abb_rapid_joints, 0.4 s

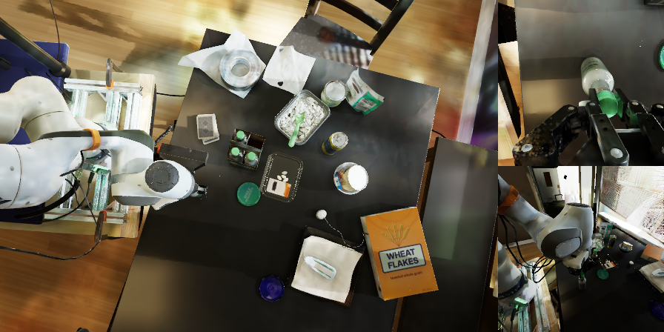R joints 33 -23 -64 -165 -42 147 106, 317 -120 164, 0 -1 -100, 99 -12 0, 25. Camera 511 -173 1207, -1 13 -99, 100 8 0
MoveAbsJ [33.4,-22.9,-63.8,-164.9,-41.6,147.5,106.4], vmax, fine, tool0;
g_MoveTo 25.2;

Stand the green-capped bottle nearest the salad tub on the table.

MoveAbsJ [36.7,-18.8,-66.4,-165.0,-39.6,152.4,105.5], vmax, fine, tool0;
g_MoveTo 0.0;
